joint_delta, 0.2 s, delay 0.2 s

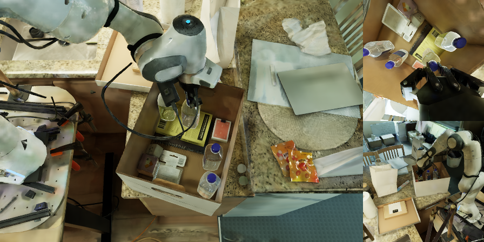R joints -1 21 14 -124 -8 148 3, 566 134 225, 5 2 -100, -29 96 0, 30. Camera 499 -314 976, 3 45 -89, 100 -7 1

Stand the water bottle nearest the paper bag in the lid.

R480339524551572289453470
